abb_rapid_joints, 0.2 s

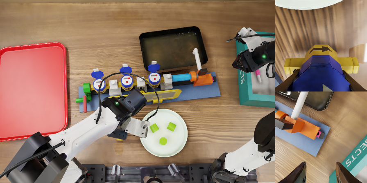R joints -19 105 97 -76 -18 -49, 362 -316 185, 19 27 -94, 53 -84 -13, 35. L joints -44 86 47 -51 -1 58, 163 95 52, 1 1 -100, -99 17 0, 44. Camera 24 35 906, 31 0 -95, -1 -100 0
T_ROB_R: MoveAbsJ [-19.4,105.0,96.8,-76.0,-17.9,-48.8], vmax, fine, tool0;
T_ROB_R: g_MoveTo 35.5;
T_ROB_L: MoveAbsJ [-44.2,85.8,46.6,-51.0,-1.0,57.7], vmax, fine, tool0;
T_ROB_L: g_MoveTo 44.2;

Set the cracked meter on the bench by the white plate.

T_ROB_R: MoveAbsJ [-22.0,108.8,101.9,-75.0,-12.1,-43.2], vmax, fine, tool0;
T_ROB_R: g_MoveTo 34.3;
T_ROB_L: MoveAbsJ [-43.7,86.1,45.8,-50.6,-0.7,57.2], vmax, fine, tool0;
T_ROB_L: g_MoveTo 32.8;
